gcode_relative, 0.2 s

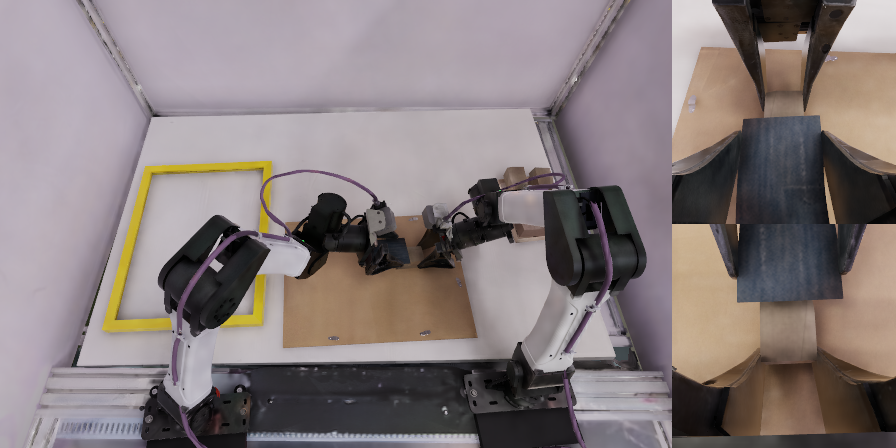R 295 -169 24, -2 88 -47, 100 2 0, 38. L 297 -109 67, 2 -97 -26, -100 -2 1, 65. Camera -98 30 856, 51 -1 -86, -7 -100 -3

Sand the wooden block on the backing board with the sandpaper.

T1 G91 G1 X-0.9 Y0.0 Z4.9 A-0.1 B0.5 C-0.1 S0.0
T2 G91 G1 X10.2 Y27.8 Z-6.4 A-1.1 B-1.6 C0.0 S23.6
